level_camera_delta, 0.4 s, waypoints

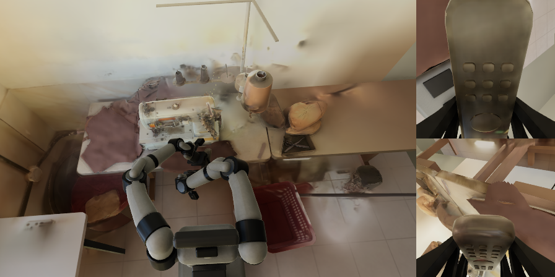R -56 1190 452, 62 63 47, -78 58 25, 47. L -41 1184 509, 55 83 -4, 80 -54 -24, 45. Camera 1304, -2 87 49, 100 2 0

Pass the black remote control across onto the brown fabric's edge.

R502500499500501499463 L499498499500499499455
